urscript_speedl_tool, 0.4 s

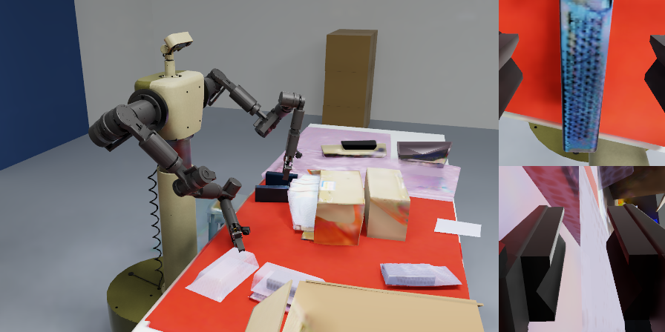R -26 849 1458, 23 16 -96, -14 -97 -20, 20. L 160 768 1986, -17 98 0, -3 0 -100, 58. Camera 896, 0 34 94, 100 0 0

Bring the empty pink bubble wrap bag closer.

speedl(in_tool([0.002, 0.030, 0.034, -0.16, 0.00, -0.19]), a=5) # right
rq_move(181) # right
speedl(in_tool([0.000, 0.000, 0.000, 0.00, 0.00, 0.00]), a=5) # left
rq_move(59) # left
